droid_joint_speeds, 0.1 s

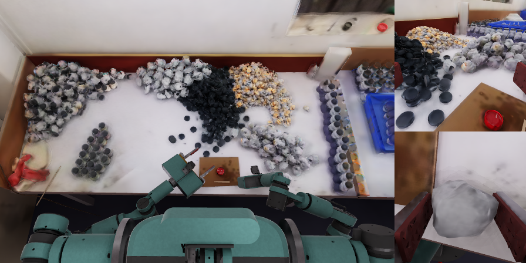R joints 115 -78 26 118 21 -101 -116, 281 -185 32, 23 19 -95, 16 -97 -16, 43. L joints -74 -79 157 -109 73 19 -63, 339 5 131, 64 -76 -11, -76 -65 0, 86. Camera 9 14 1166, 40 2 -92, 1 -100 -1

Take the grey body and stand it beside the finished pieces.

[0.03, -0.02, 0.04, 0.14, 0.05, -0.18, 0.04, 1.00, 0.00, 0.00, 0.00, 0.00, 0.00, 0.00, 0.00, 0.00]
